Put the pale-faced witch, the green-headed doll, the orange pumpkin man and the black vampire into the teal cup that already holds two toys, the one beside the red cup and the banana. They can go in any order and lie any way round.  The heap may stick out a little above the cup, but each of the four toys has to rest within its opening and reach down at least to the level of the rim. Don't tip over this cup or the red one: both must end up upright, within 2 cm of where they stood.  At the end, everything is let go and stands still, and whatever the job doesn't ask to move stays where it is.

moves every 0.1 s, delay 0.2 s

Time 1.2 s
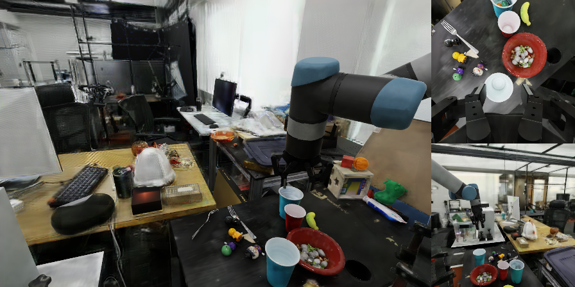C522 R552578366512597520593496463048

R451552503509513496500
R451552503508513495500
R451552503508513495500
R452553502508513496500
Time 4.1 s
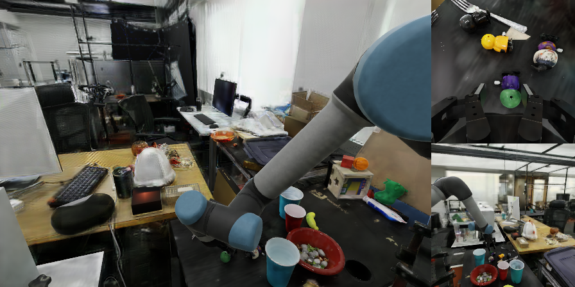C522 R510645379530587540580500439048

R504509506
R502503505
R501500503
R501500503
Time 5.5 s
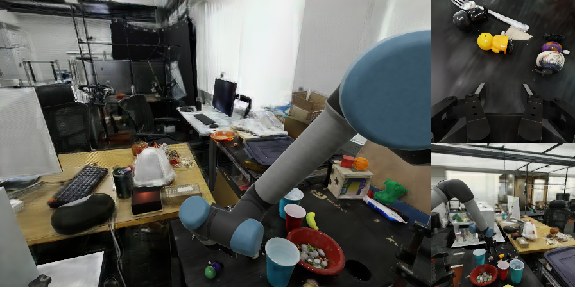C522 R511647380531586539580499440048

R463480448500498501500
R470489459
R478493470
R489498485
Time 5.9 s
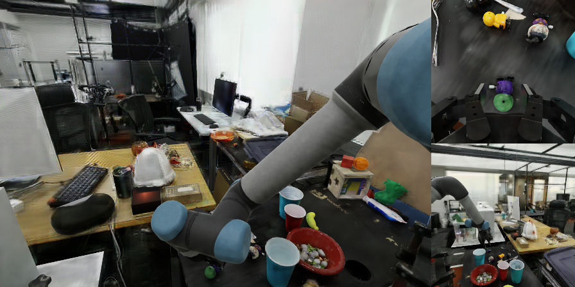C522 R499640363530587540580499441048

R495499492
R499500497
R499499497
R499499497
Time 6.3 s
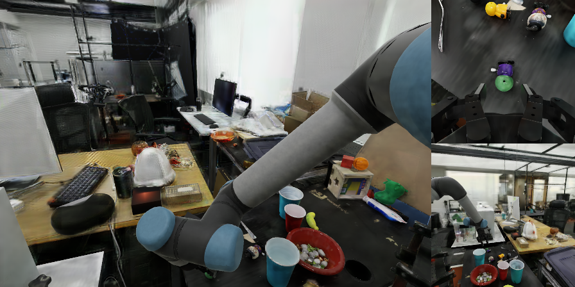C522 R495639358530587540581500441048

R499499497
R499499498
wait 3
R502509504
R506519508
R510529512
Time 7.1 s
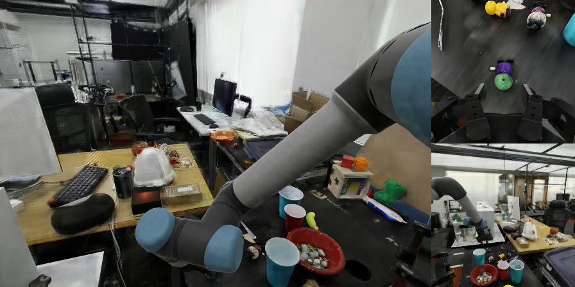C522 R495639357530587540581500441048

R512532514
R510527513
R508520510
R506511506
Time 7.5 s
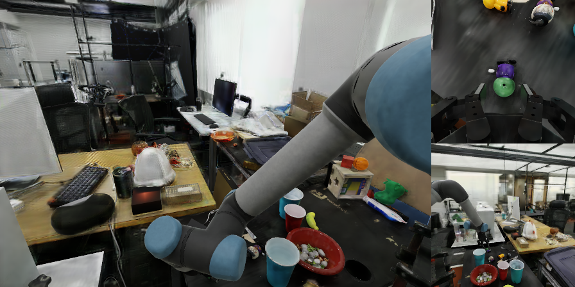C522 R498648361529587540581500441048

R504507504
R503504502
R503503502
R503503502
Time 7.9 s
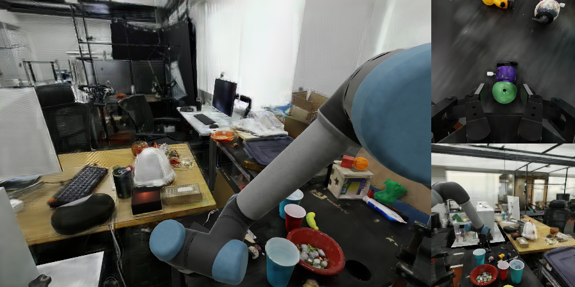C522 R499651362529587540581500441048

R503503502
R502502502
hold
hold
hold
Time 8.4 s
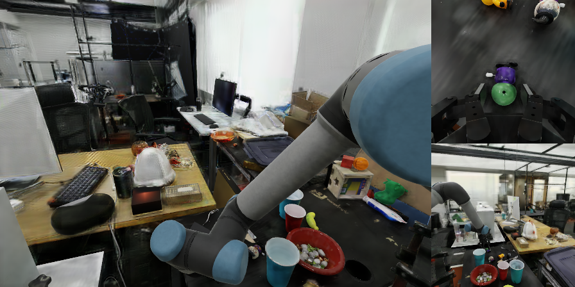C522 R499651363530587540581500441048

hold
R500500500500500500460
R500500500500500500460
R500500500500500500460
R500500500500500500468
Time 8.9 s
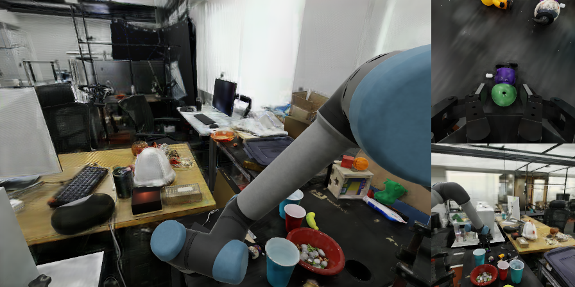C522 R499651363530587540581500441040

R500500500500500500470
R500499500500500500470
R499489497500500500470
R498478494
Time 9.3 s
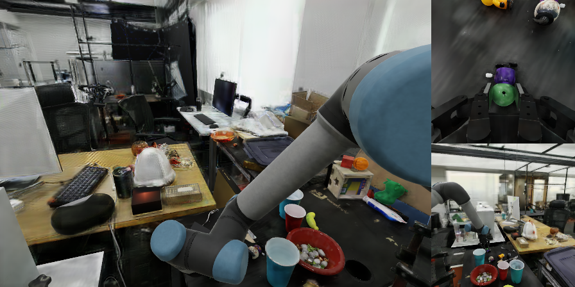C522 R499651363530587540581500441030

R511464502499497500490
R524457513497494501490
R539458527495489501490
R544463535493486502490
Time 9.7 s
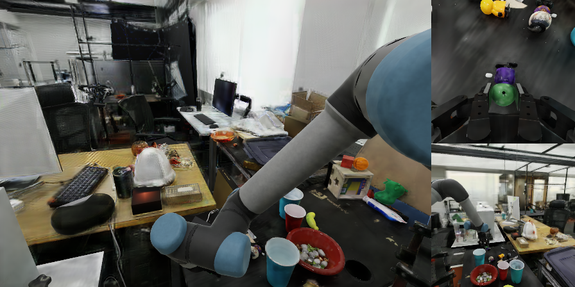C522 R502644363529587540582499443030

R549470540491483502490
R550472541490482502490
R550474541489480501490
R551474541489478502490
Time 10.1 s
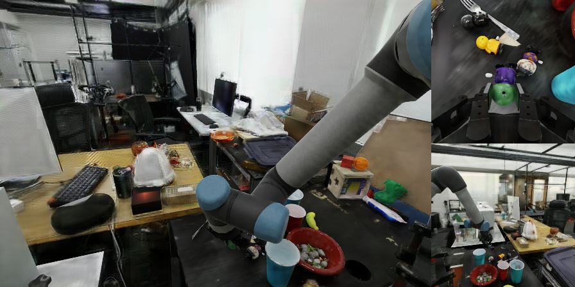C522 R519632375521591536591495458030

R550474542489477502490
R551474542489477502490
R550474542488477502490
R551474541488478502490
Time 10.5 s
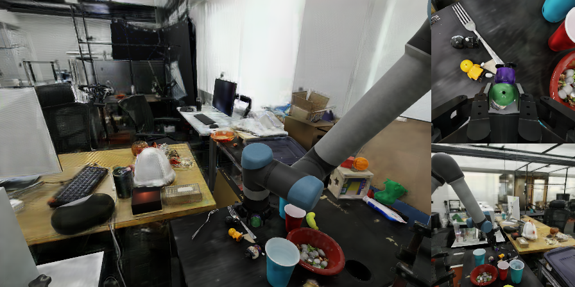C522 R538624389511596526599492486030

R551474541489478502490
R552474541489479501490
R552475541490480501490
R552476542491482502490
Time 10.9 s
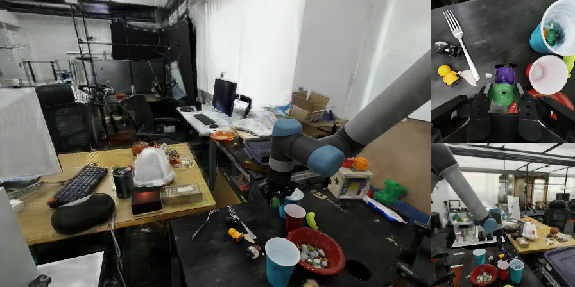C522 R555617402505599515599494511030

R548482540493486502490
R544486537494489501490
R529497526497493501490
R517505516499495501490
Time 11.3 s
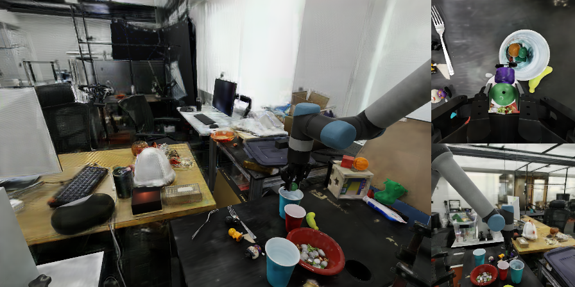C522 R575610417501600503594498535030

R505507506
R502502503
hold
hold
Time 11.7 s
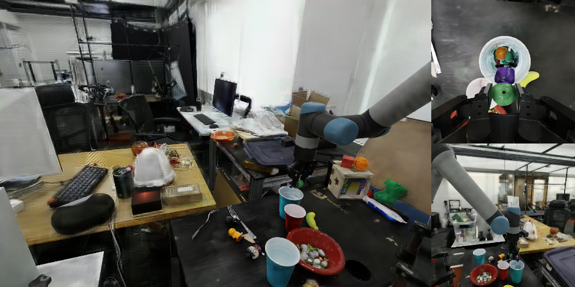C522 R583611423500600500591500541030

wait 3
R497508507
R494517513
R493529515
R494534512
R496535506
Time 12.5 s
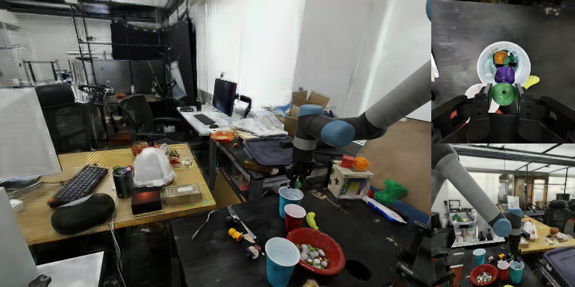C522 R582615426500600500591500541030

R497532502
R498524499
R498519498
R498510498
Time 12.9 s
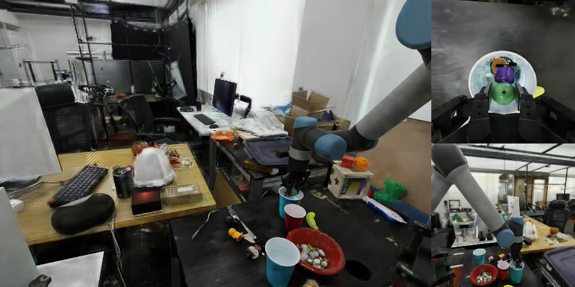C522 R581626429500600500591500541030

R498506498
R498502498
R498502498
R498501498
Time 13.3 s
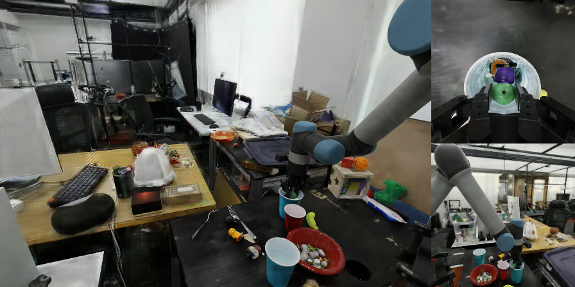C522 R581629429500600500591500541030

R498501498
R499501498
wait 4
R500500500500500500514
R500500500500500500507
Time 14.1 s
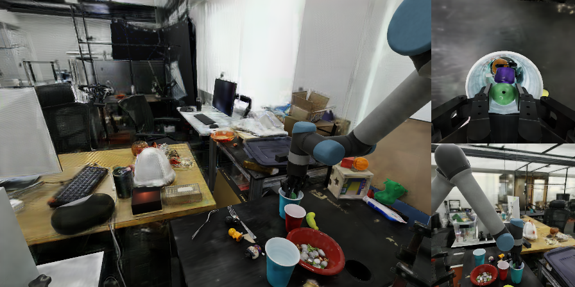C522 R581630429500600500591500541030

R500500500500500500507
hold
R500489500
R500478500
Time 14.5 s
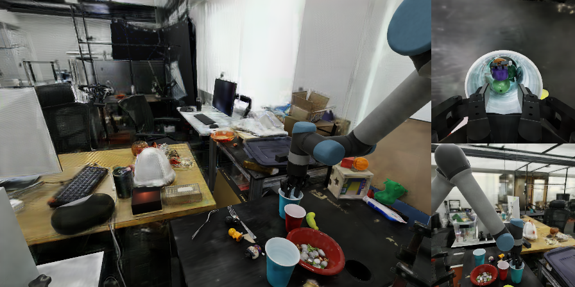C522 R581630429500600500591500541039

R495463498
R491455497
R473469490500497500500
R458488484500494500500
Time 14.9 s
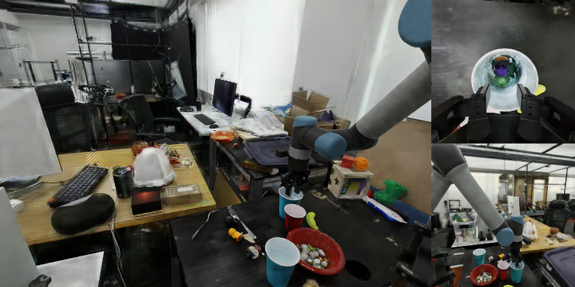C522 R580622428500600499591500541037

R442510476500490500500
R438517473501488500500
R435523472501486500500
R434523472501486500500
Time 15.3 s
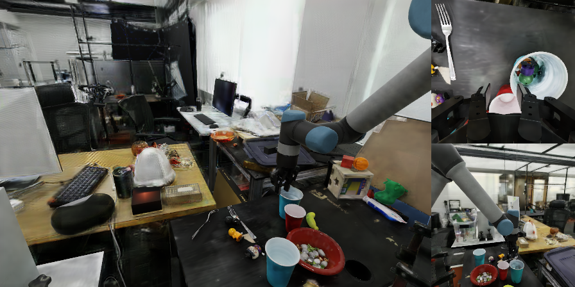C522 R568618422500600499588500547037

R434524473500486500500
R435524472500486500500
R439522474500488500500
R443520476500491500500
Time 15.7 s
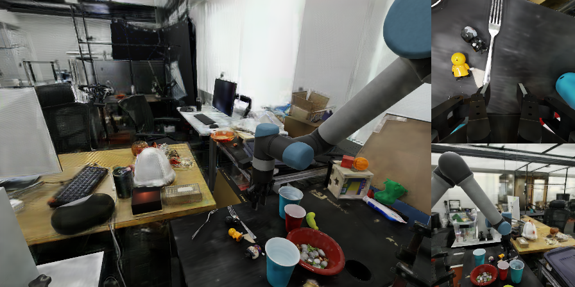C522 R541628410500600499577500563037

R457515483500495500500
R469511488
R486505495
R494501499
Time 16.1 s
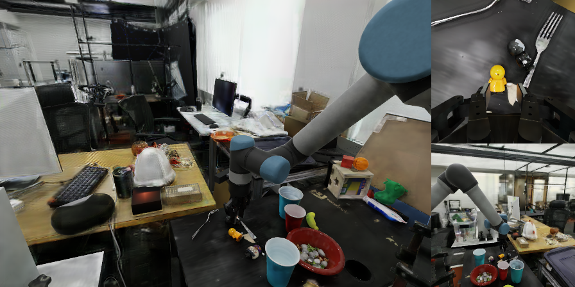C522 R523635403500600499570500571037

hold
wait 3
R501511501501500500509
R501523500501500500509
R501536500500500500508
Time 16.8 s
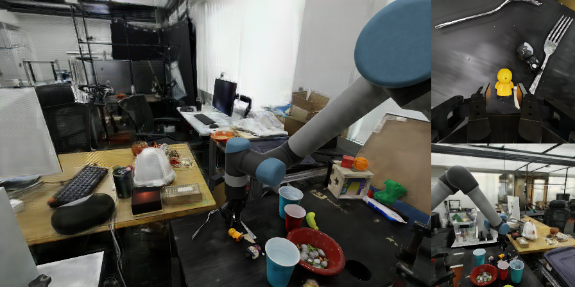C522 R520636401500600499570500571037

R501539499
R500532500
R501523500
R500510501
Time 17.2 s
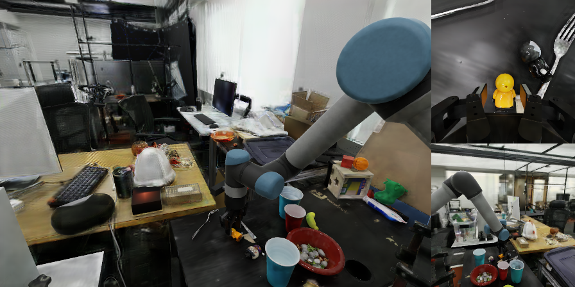C522 R520646401500600499570500571046

R500505501
hold
hold
hold
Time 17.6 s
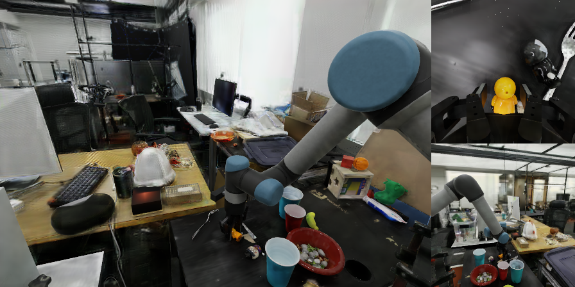C522 R520652401500600499570500571046

R500500501500501500460
R500500501500501500460
R501499501500500500460
R501499500500500500470
R501499500500500500474
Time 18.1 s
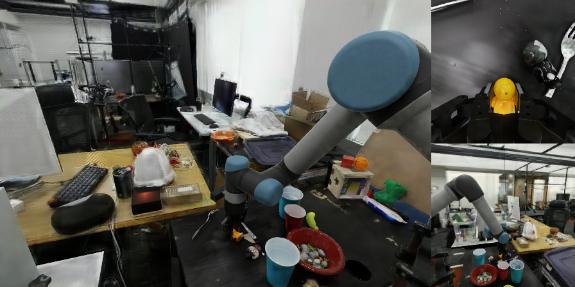C522 R520652401500600499570500571029

R500499500500501500474
R501487500500500500474
R502474501
R512454506501502500490
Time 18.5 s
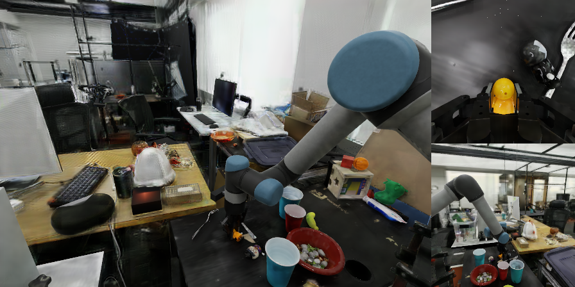C522 R520652401500600499570500571026

R522443511501504500490
R538441518500507500490
R547447522500509500490
R556457526500511500490
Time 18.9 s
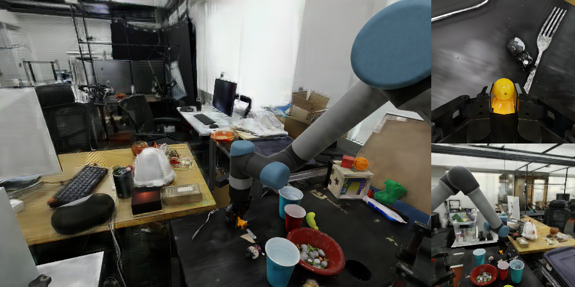C522 R525636403500600500572500569026

R559463527500511500490
R562468528500512500490
R562469528500512500490
R562470528501511500490
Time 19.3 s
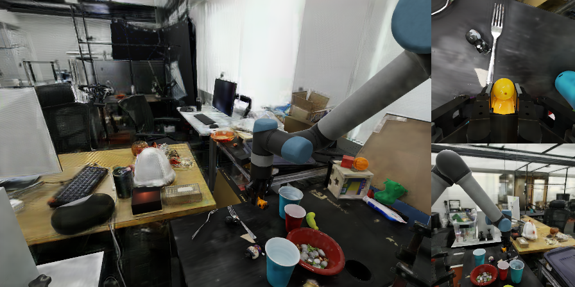C522 R545621412501600499581500559026

R563471529500510500490
R559477527500509500490
R555483525500507501490
R537496516501504500490
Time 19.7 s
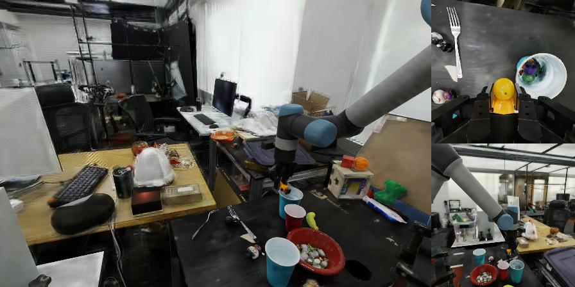C522 R568611423500600500588500547026

R524506510500502500490
R508507503
R504504501
hold
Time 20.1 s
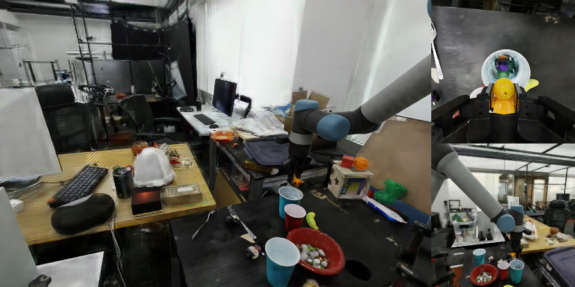C522 R580610428500600500590500543026

hold
R498510503
R495520508
R495533509
R495537506
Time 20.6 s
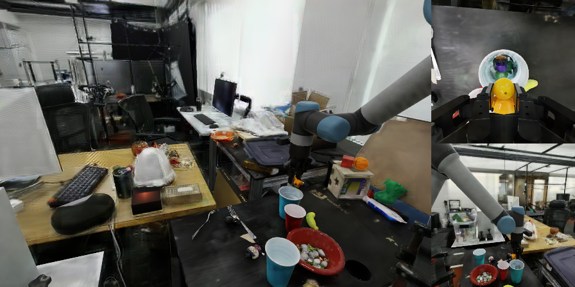C522 R581612429500600499591500542026

R497537502
R498533501
R498524500
R499519499
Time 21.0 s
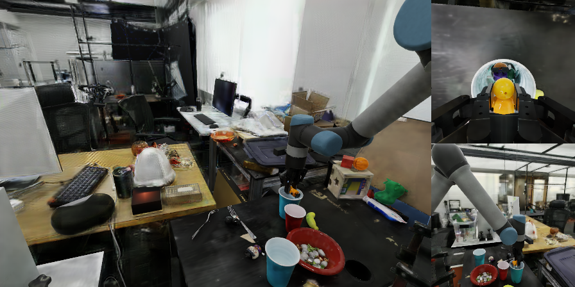C522 R580625431500600499591500542026

R499509499
R499505499
hold
hold
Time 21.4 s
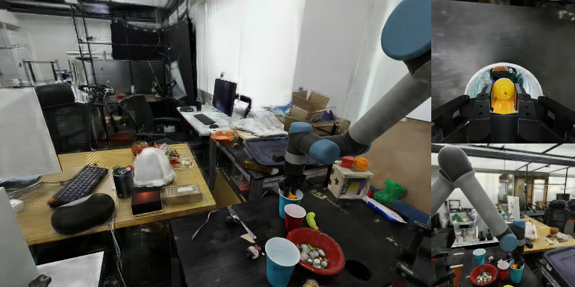C522 R580631432500600500591500542026

R499500500500500500514
R499500500500500500507
R499500500500500500507
hold
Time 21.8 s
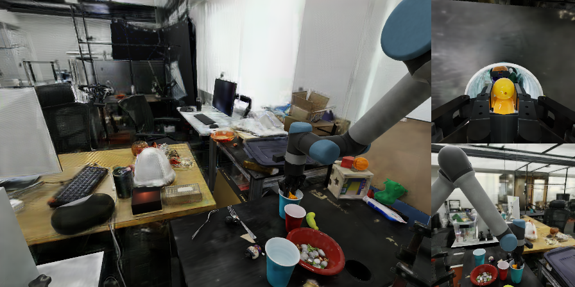C522 R580631431500600499591500542029

R500490500
R500479500
R493462499501499500500
R487453498501498500500
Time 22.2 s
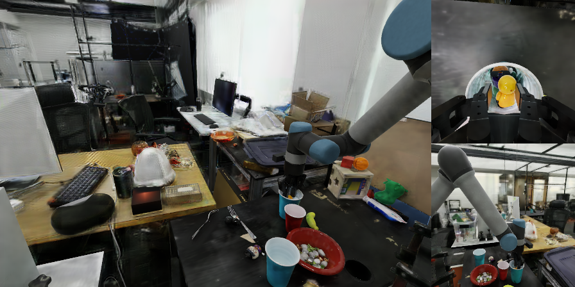C522 R579631431500600499591500542033

R469463494501490500500
R455479490500484500500
R441503486500474500500
R437515485500470500500
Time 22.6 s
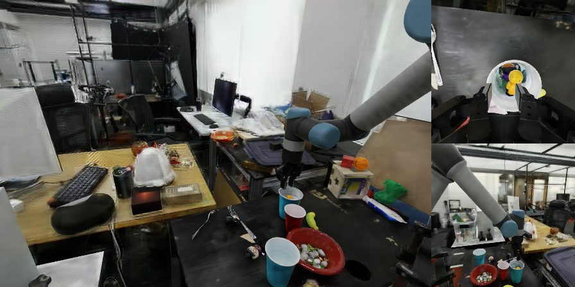C522 R573617430500600500587500549033

R435526485500464500500
R434526485500463501500
R435527485500464501500
R435527484500466500500
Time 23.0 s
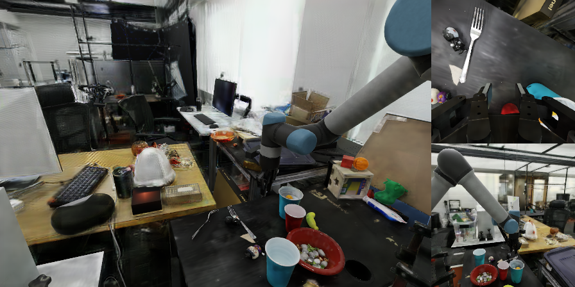C522 R553621425500600500567500574033

R440525486500472500500
R444523487500477500500
R459517490500487500500
R470512492500493500500
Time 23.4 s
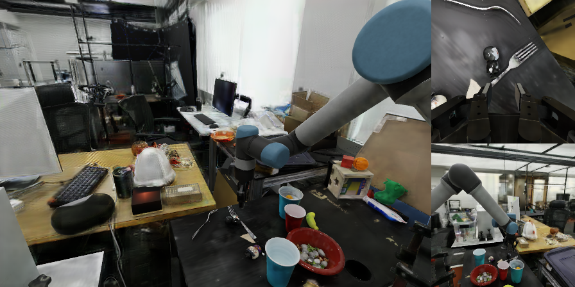C522 R527632419500600500526500596033

R487505496
R495502499
hold
hold
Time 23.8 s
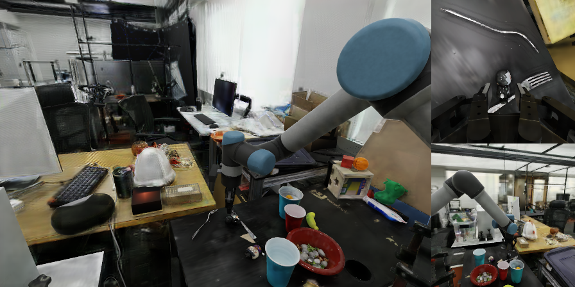C522 R517636417500600500518500598033

R500512500500501500514
R501524500500502500514
R501536500500502500513
R500539500500502500500
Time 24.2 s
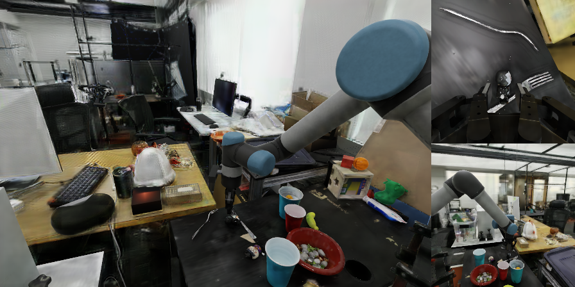C522 R517638417500600499518501598040

R500531501
R500522501
R500509501
R499504501
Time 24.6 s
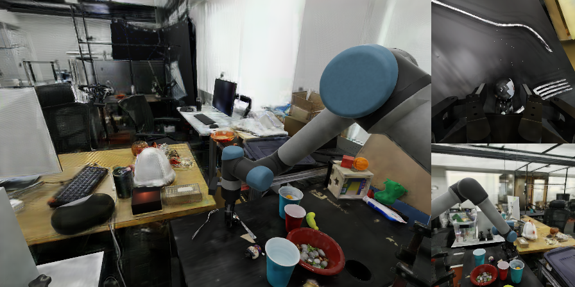C522 R517650417500600499520501598047

hold
hold
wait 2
R500500501501500500460
R500500500501500500460
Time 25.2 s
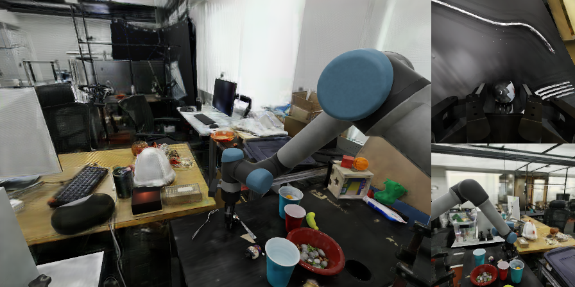C522 R517652417500600499520501598047

R500500500500500500460
R500500499500500500470
R501500499500500500472
R501500500500500500472
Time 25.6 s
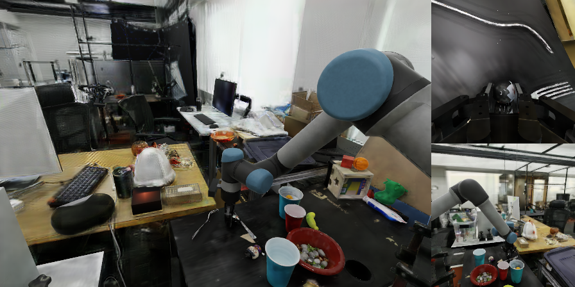C522 R517652417500600500520500598027

R503488500499500500472
R504476500
R518458504500505500490
R531449507501509500490
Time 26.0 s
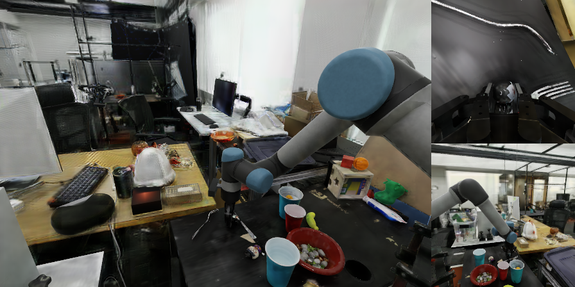C522 R517651417500600500520500598027

R549448511500517500490
R556454513500521500490
R562460514500526500490
R563461514501527500490
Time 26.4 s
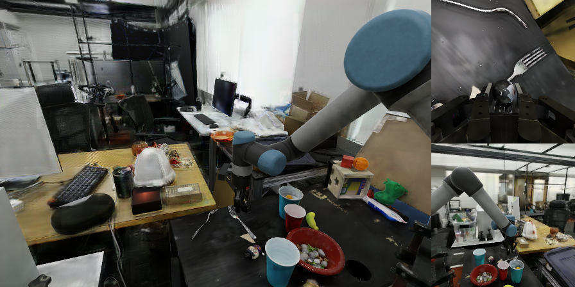C522 R529634419500600500533500594027

R563462514500529500490
R563462514500529500490
R563463514500527500490
R564463513501525500490
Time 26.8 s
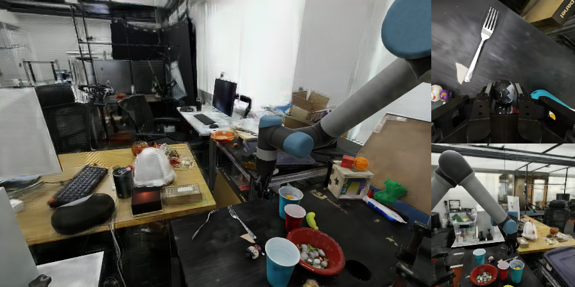C522 R551621423500600499563500578027

R558471512501520500490
R553478511500516500490
R535494508500509500490
R522505505500506500490
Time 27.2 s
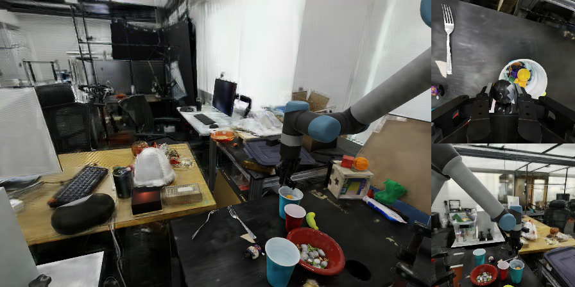C522 R573610427500600500583500556027

R508508501
R505503500
R502499500
R502499500
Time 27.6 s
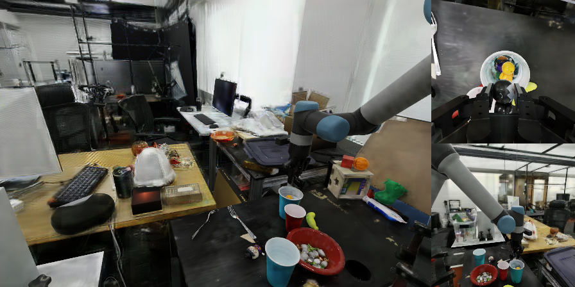C522 R580611429500600500587500550027

R502499500
R502499500
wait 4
R497508504
R493517508
R492528510
R492533508
R495533505
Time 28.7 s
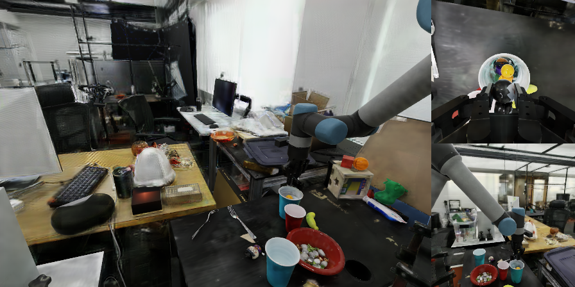C522 R580614431500600500587500550027

R496529502
R498522500
R498518500
R498511499
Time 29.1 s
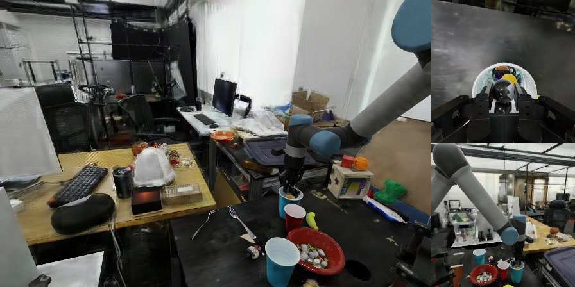C522 R579625432500600500587500549027

R498506499
R498502499
R498502499
R498502499
